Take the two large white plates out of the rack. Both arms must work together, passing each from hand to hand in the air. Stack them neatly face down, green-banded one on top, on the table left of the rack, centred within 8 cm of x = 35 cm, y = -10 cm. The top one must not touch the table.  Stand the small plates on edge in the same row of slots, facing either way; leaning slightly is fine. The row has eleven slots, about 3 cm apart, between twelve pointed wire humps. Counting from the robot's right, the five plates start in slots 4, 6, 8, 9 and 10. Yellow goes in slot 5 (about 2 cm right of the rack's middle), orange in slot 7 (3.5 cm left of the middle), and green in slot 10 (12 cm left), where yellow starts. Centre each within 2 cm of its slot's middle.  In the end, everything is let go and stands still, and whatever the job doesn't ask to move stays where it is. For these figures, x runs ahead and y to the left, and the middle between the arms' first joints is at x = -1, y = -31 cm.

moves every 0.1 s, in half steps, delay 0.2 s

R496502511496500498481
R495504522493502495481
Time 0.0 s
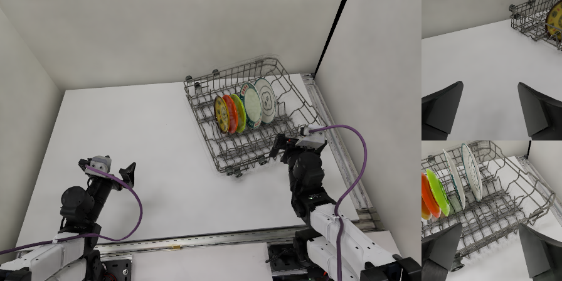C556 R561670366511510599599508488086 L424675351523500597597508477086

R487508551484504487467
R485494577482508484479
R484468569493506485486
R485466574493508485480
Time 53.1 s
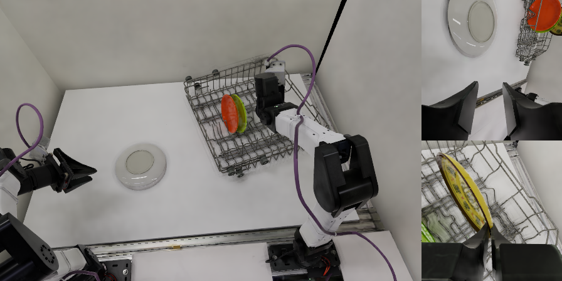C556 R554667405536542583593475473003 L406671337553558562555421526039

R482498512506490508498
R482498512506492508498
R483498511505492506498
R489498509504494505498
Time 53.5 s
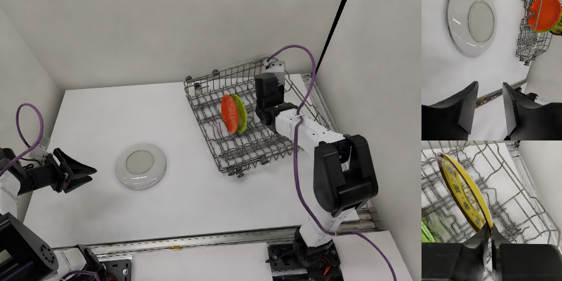C556 R554667405534542584594476474003 L406671337553558562555421526039

R492500506
R497500503
hold
hold
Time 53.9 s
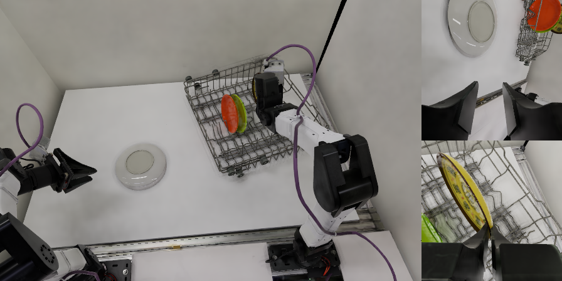C556 R552666407530541586595479477003 L406671337553558562555421526039

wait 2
R499506498500502500498
R496512501502504499498
R491526502
R488536502503506497498
R489546499506508498498
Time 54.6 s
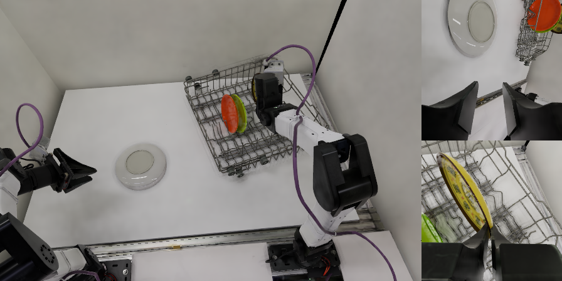C556 R552668407530541586595479477003 L406671337553558562555421526039

R486548499507510499498
R483548498508508501498
R484542500510508502498
R487534500510508502498
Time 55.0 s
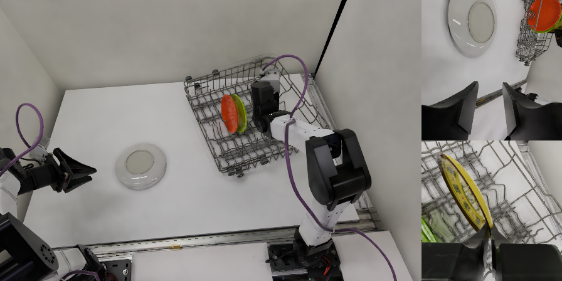C556 R551678406532543585594477476003 L406671337553558562555421526039

R488528502510506502498
R493520501508506501498
R497518497506506501498
R499504498506506501498
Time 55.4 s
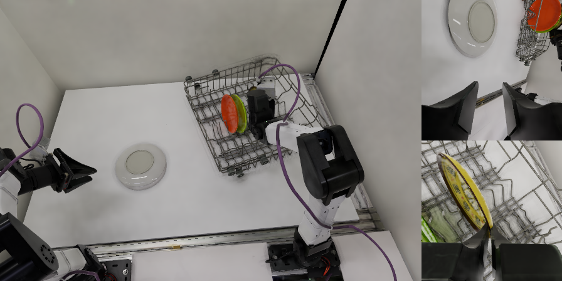C556 R549685407532541585594478475003 L406672337553558562555421526039

R497500497504506499498
R499500496504506499518
R498498494503506500518
R497494487502506499515
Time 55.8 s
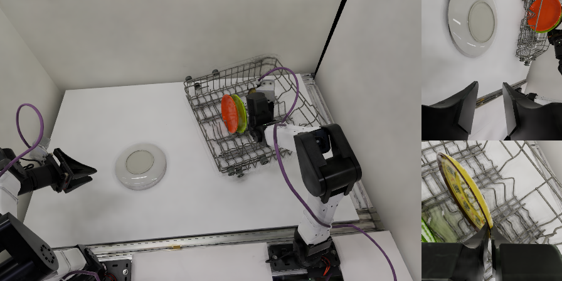C556 R549685407532540586594479475004 L406672337553558562555421526039

R495496481
R487488464
R480480449
R466456435500504500506
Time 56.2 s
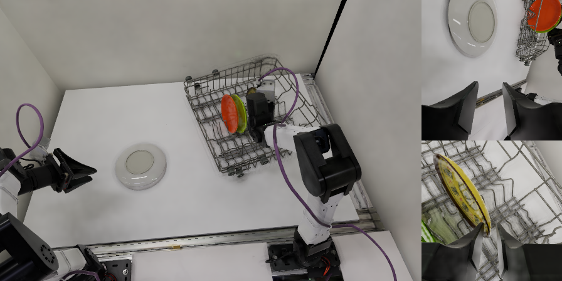C556 R549686406533539586594478474020 L406672337553558562555421526039

R457432427503504500506
R446426430503504500505
R442436434
R457462447496506495500
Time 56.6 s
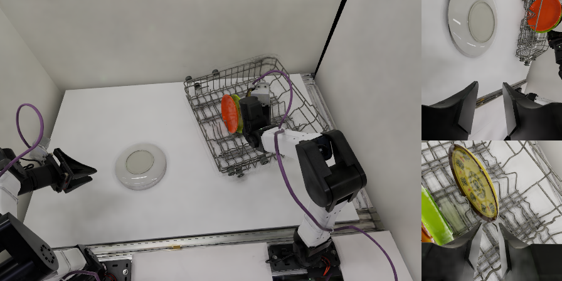C556 R541679399530538587595479476025 L406672337553558562555421526039

R452480459496504495500
R445482467
R443482474502504499500
R442492480
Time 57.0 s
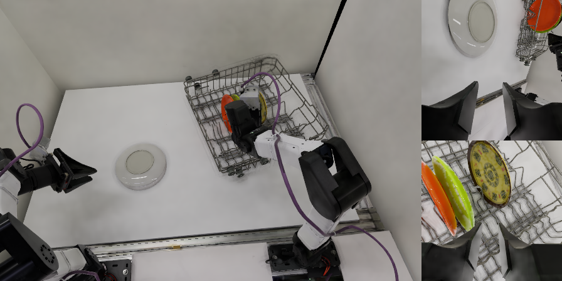C556 R533678392529540587595477478026 L406672337553558562555421526039

R458506483500506497500
R469512484499506496500
R473508486501506494500
R476500489502506496500
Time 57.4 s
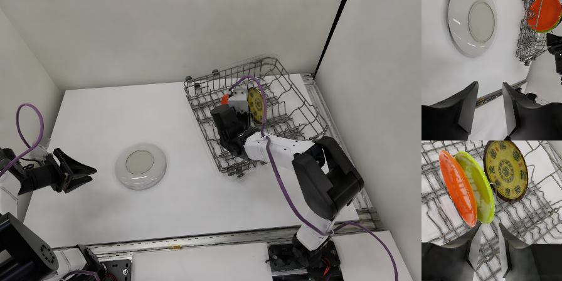C556 R524679390528540587595477480026 L406672337553558562555421526039

R480496491503506497500
R481494492503506497500
R482492494
R482492494
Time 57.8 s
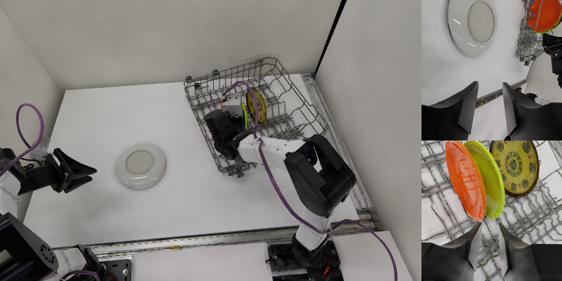C556 R521682388528540587595476480026 L406672337553558562555421526039

R481494492502504499500
R487492493
R491490495
R495488497
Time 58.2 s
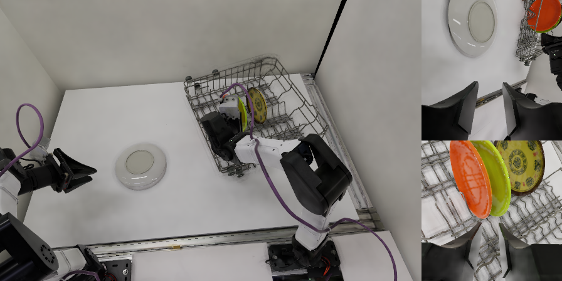C556 R519683388527540588595477481026 L406672337553558562555421526039

R495488497502504496500
R495486497502504496500
R495486497502504496500
R495488497
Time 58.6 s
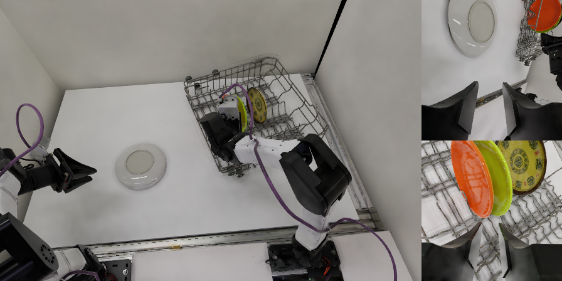C556 R518683388528540588595477480026 L406672337553558562555421526039

R500494497
R505500496
R504502499
hold
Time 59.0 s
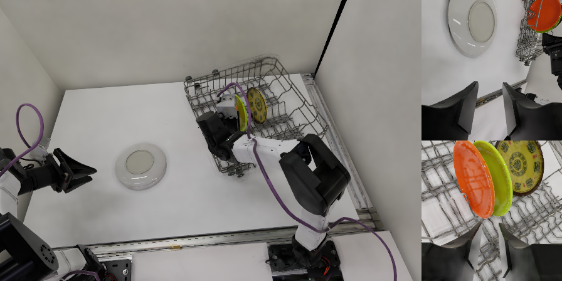C556 R518681388529538588595476479026 L406672337553558562555421526039

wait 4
R503502507
R507504512
R513512528
R514518540
R517522553
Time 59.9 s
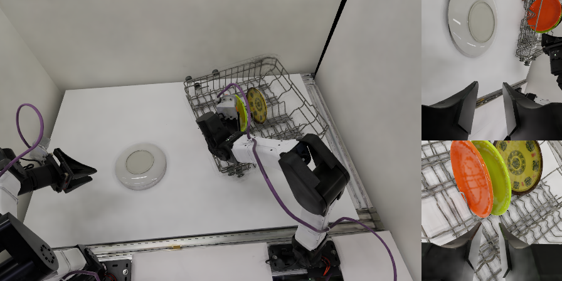C556 R518682388530538587594475478026 L406672337553558562555421526039

R515520560
R506510552501492504500
R498504542502492506500
R494500528501490504500
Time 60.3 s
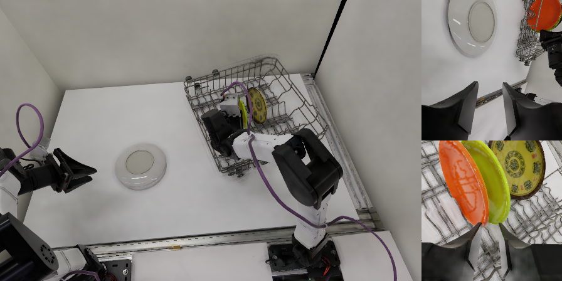C556 R522686394533539586593474476026 L406672337553558562555421526039

R489498522503492503500
R488500517501492502474
R487500518501494504474
R489500514500494503484
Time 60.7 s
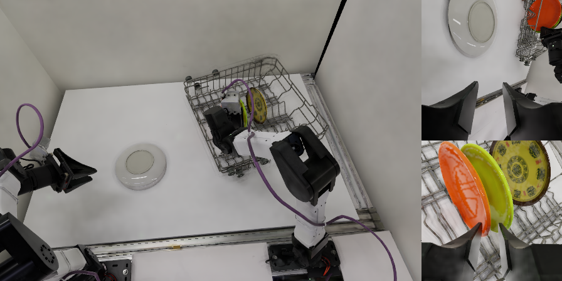C556 R522687397532538587594474477016 L406672337553558562555421526039

R498510504496496498495
R499498498496496498495
R498488494497496500495
R498468494
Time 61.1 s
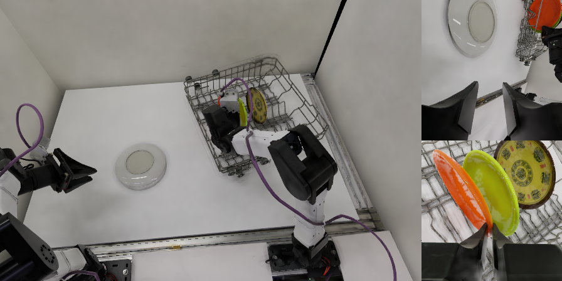C556 R520686398531538587594476477006 L406672337553558562555421526039

R503448497
R506416498503496500495
R507386499509496505495
R507356499524498511495
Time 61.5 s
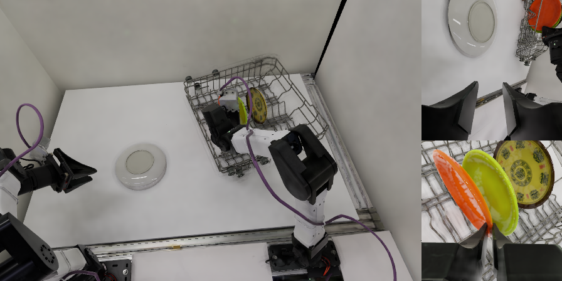C556 R521685398532540586594473478006 L406672337553558562555421526039

R506338501535498515495
R507340499545498518495
R507342499554500518495
R517358499553500521495
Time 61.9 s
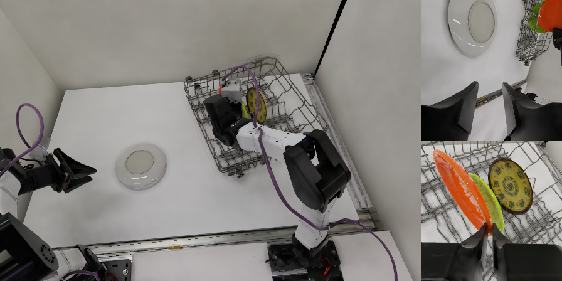C556 R521668398529533590595480476006 L406672337553558562555421526039

R532376498549500519495
R558404502538500518495
R579424508529500517495
R580442510523498515495
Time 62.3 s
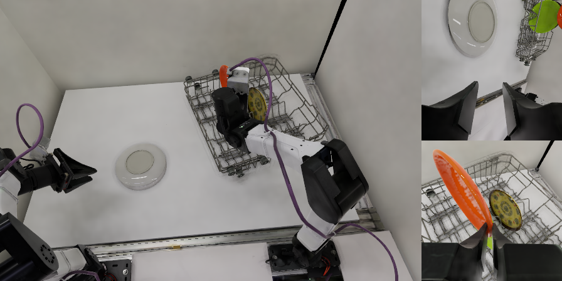C556 R523652398527516595596493473006 L406672337553558562555421526039

R580464513513494513495
R571480512506488511495
R554490510502486509495
R543512506490486503495
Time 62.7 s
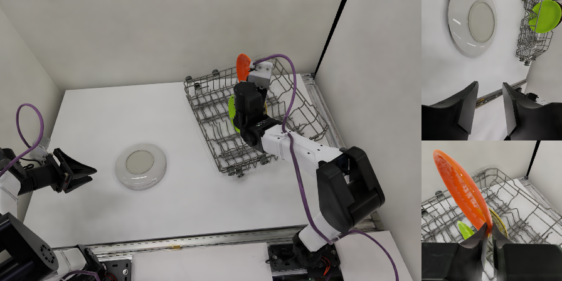C556 R536648400532512594595499468006 L406672337553558562555421526039

R524532501480484501495
R502554499469482497495
R487558497468482495495
R482552499471486495495
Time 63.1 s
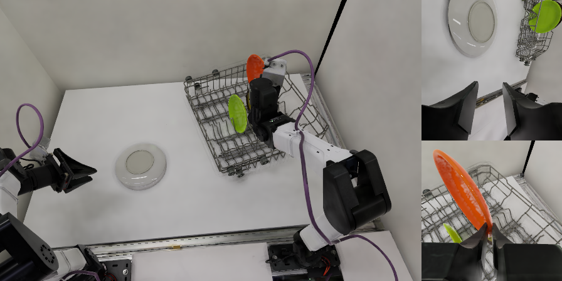C556 R545651402531518593595497469006 L406672337553558562555421526039

R480544504475488497495
R481536502479490496495
R484524503484490500495
R485514504488492502495
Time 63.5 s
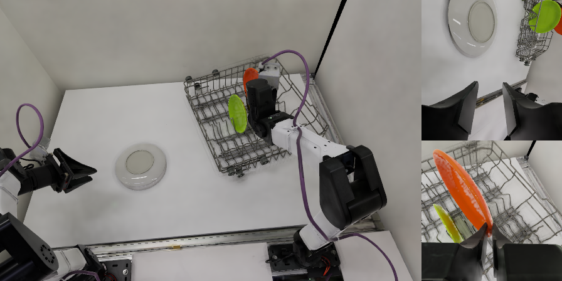C556 R544661401529533590596487474006 L406672337553558562555421526039

R485510507491492502495
R485502507495492504495
R485504507495492504495
R484504505495492504495
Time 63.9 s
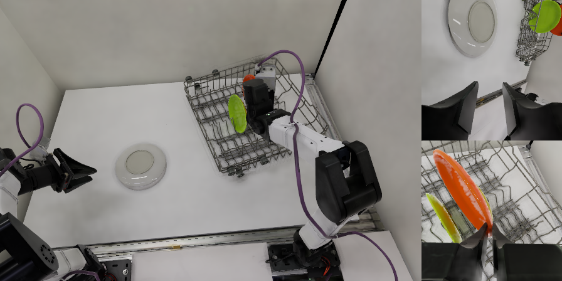C556 R543665401529540587595482477006 L406672337553558562555421526039

R483504508495492504495
R483500508498494504495
R485494507502494506495
R485490507503494507495
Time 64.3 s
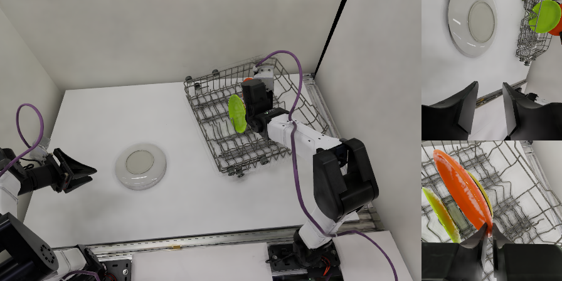C556 R543668400529544585595479478006 L406672337553558562555421526039

R483486508506494508495
R483486508506494508495
R483484508506494508495
R486484509505494506495
R488484507505496506495
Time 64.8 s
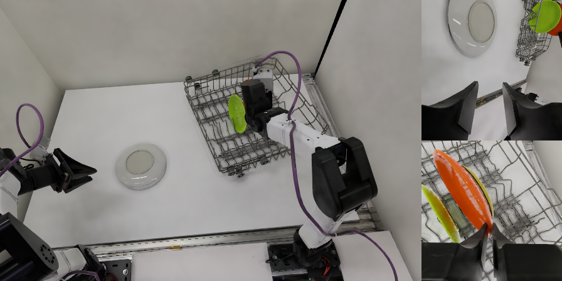C556 R543669400529545585595479479006 L406672337553558562555421526039

R491484508505496503495
R495488504
R498492501
R500494500
